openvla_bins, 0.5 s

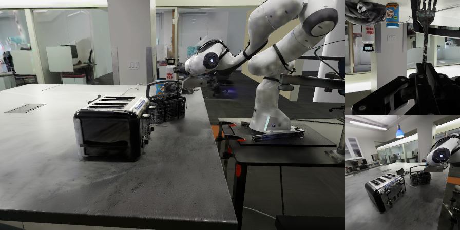R 36 -242 1236, -36 -4 93, -93 11 -36, 8. Camera 415, 0 -95 -31

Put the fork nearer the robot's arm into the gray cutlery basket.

128 174 140 128 128 128 0
